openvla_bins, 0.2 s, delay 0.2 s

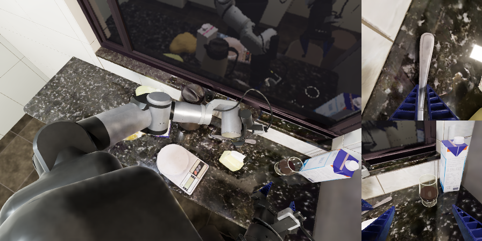R 348 254 596, 65 -54 54, 72 66 -21, 88. L 290 92 849, 44 35 83, -3 93 -38, 14. Camera 837, 0 -41 -91

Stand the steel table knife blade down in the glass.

127 116 117 140 117 126 174 134 126 92 124 140 132 0
